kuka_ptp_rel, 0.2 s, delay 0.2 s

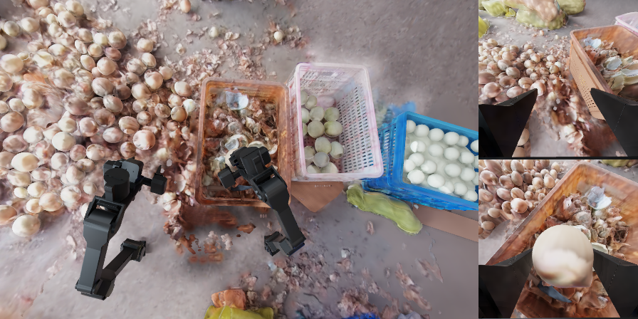R joints 31 98 124 -79 0 0, 337 -102 351, 51 30 -81, 52 -86 1, 76. L joints -18 75 99 -64 0 0, 317 202 380, 73 -24 -64, -30 -95 1, 86. Camera 171 6 1181, 20 -14 -97, -2 -99 14

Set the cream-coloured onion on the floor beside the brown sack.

R: PTP_REL {A1 -0.08, A2 0.39, A3 0.45, A4 -0.44, A5 -0.18, A6 -0.25}
R: GRIP(35.2)
L: GRIP(85.7)
